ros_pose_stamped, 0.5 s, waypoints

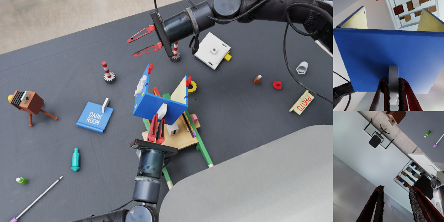R 541 -2 327, 11 95 -28, -76 -10 -64, 25. L 380 7 232, 85 -52 4, 47 79 38, 10. Camera 169 79 783, 37 -16 -91, -40 -92 0
right_pose: {position: {x: 0.5414, y: -0.0023, z: 0.3270}, orientation: {x: -0.712, y: 0.368, z: 0.214, w: 0.559}}
right_gripper: {position: 0.0249}
left_pose: {position: {x: 0.3804, y: 0.0065, z: 0.2315}, orientation: {x: 0.315, y: 0.615, z: -0.056, w: 0.720}}
left_gripper: {position: 0.0099}

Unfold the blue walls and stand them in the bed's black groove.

right_pose: {position: {x: 0.5394, y: 0.0018, z: 0.3209}, orientation: {x: -0.706, y: 0.373, z: 0.218, w: 0.561}}
right_gripper: {position: 0.0255}
left_pose: {position: {x: 0.4568, y: 0.0873, z: 0.2330}, orientation: {x: 0.390, y: 0.455, z: 0.287, w: 0.748}}
left_gripper: {position: 0.0000}
